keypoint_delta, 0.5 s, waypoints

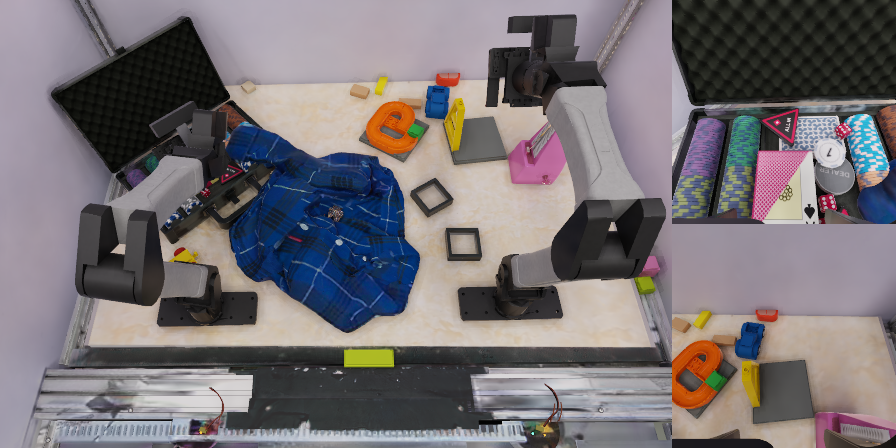R 315 713 664, -1 67 74, 100 0 1, 74. L -332 852 610, -55 59 59, 75 3 66, 74. Camera 950, -3 88 48, 100 3 0

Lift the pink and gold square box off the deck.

R500500500 L485536518503497504503501505
